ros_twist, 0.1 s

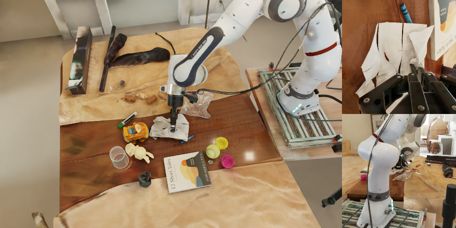R 644 114 42, 16 69 -71, 16 69 71, 9. Camera 723 609 997, -7 -52 -85, -99 12 1

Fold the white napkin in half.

twist: {linear: {x: 0.000, y: 0.006, z: 0.030}, angular: {x: 0.00, y: 0.00, z: 0.00}}
gripper: {position: 0.000}
